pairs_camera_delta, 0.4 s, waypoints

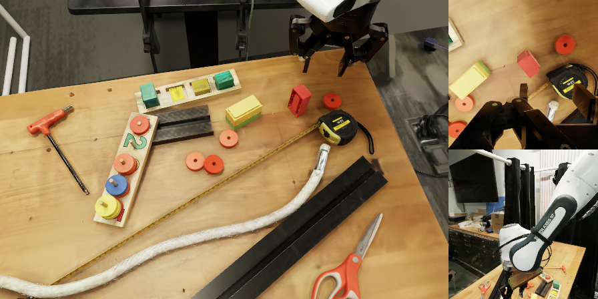R 163 -136 580, 1 41 91, 99 12 -7, 49. Camera 601, 0 -46 -89

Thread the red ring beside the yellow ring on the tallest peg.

position x=+57 y=+18 z=+95 rotation rx=-2.5 ry=-1.6 rz=-1.2 grip=+1
